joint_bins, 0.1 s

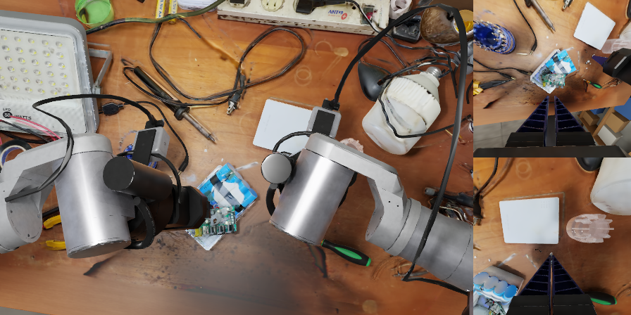R joints -50 -29 62 -101 -35 89 -8, 335 -66 25, 26 -3 -97, -14 -99 0, 5. L joints -26 50 -36 -134 56 88 11, 235 101 109, 7 -30 -95, 21 -93 31, 14. Camera 182 24 1011, 17 3 -99, 15 -99 0

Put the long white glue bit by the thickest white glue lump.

129 129 129 128 129 127 129 0 128 128 128 128 128 128 128 30
